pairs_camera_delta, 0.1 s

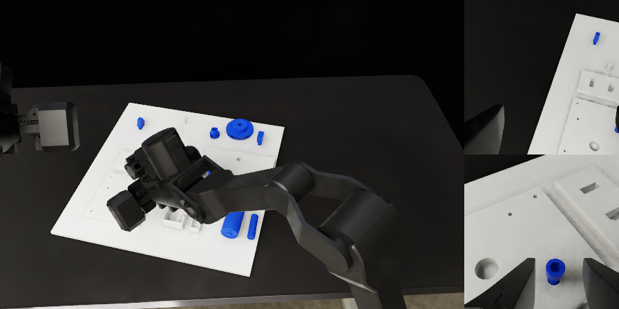R -168 56 837, -58 -3 81, 70 -53 48, 24. L -295 -40 626, -6 -13 99, 100 -5 6, 57. Camera 716, -1 -68 -73

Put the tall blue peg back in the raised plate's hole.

R: position x=-1 y=+0 z=+3 rotation rx=+0.3 ry=+0.1 rz=-0.1 grip=+1 | L: grip=+1
